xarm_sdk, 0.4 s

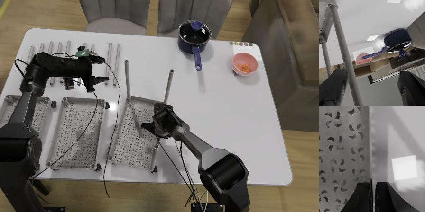R 343 -58 58, 12 -2 -99, -15 -99 0, 2. L 499 171 239, 46 -65 -60, 89 31 34, 50. Camera -3 -2 919, 48 -4 -88, 5 -100 8
right.set_servo_cartesian([343.1, -58.5, 58.0, -179.9, -6.9, -8.4])
right.set_gripper_position(23)
left.set_servo_cartesian([499.1, 171.4, 238.8, 150.3, 46.2, 86.9])
left.set_gripper_position(459)

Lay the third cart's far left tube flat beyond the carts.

right.set_servo_cartesian([340.6, -61.3, 55.1, -180.7, -5.8, -8.3])
right.set_gripper_position(0)
left.set_servo_cartesian([482.7, 120.5, 266.2, 179.3, 61.9, 117.1])
left.set_gripper_position(466)
